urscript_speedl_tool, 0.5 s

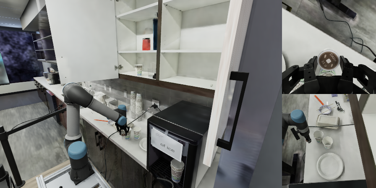R -176 770 1149, 0 100 0, -97 0 24, 47. Camera 890, 0 29 96, 100 0 0

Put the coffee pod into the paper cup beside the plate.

speedl(in_tool([0.007, 0.000, -0.050, 0.00, 0.00, 0.00]), a=5)
rq_move(117)
